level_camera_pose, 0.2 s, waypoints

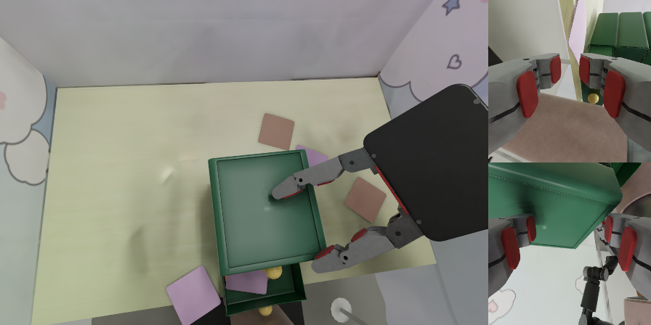R 139 383 5, -58 75 -33, 44 -6 -90, 106. L -35 623 -224, 40 33 86, 13 -95 30, 33. Camera 629, 11 95 28, 99 -12 0
R535596251442575467544494410106 L491656194540533586513405530033

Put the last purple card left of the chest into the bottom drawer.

L491656194540533586513405530041
